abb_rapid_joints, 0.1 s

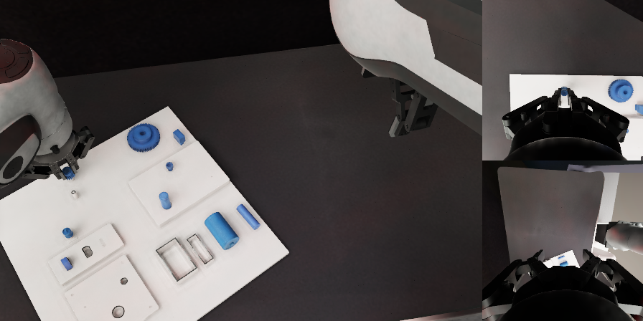R joints 0 -40 0 -152 -1 113 44, 339 -252 316, 2 -1 -100, -100 -3 -2, 85. L joints 21 17 -22 -143 40 164 -107, 494 209 53, 16 7 -98, 42 -91 0, 14. Camera 1 -6 797, 51 -10 -85, -20 -98 0
T_ROB_R: MoveAbsJ [0.4,-40.5,-0.1,-152.3,-0.9,113.3,43.9], vmax, fine, tool0;
T_ROB_R: g_MoveTo 85.0;
T_ROB_L: MoveAbsJ [20.9,16.8,-21.8,-142.5,39.6,164.1,-107.2], vmax, fine, tool0;
T_ROB_L: g_MoveTo 14.0;

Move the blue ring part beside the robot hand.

T_ROB_L: MoveAbsJ [20.7,17.6,-21.5,-141.5,39.9,163.5,-107.3], vmax, fine, tool0;
T_ROB_L: g_MoveTo 0.0;
